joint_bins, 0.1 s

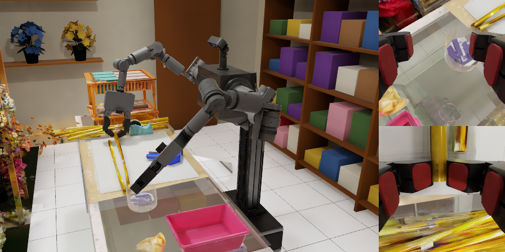R joints -140 -73 -66 66 -27 57 -77, 669 -288 29, 22 12 -97, 98 -2 22, 2. L joints -36 23 24 -63 -125 76 42, 675 557 167, 50 -41 -76, -64 -77 0, 106. Torso joints 572. Base. Head 0 50. Camera 913 1746 832, -32 -88 -34, -94 34 0

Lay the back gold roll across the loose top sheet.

128 128 128 128 128 128 128 0 128 128 128 128 128 128 128 255 128 128 128 128 128 128
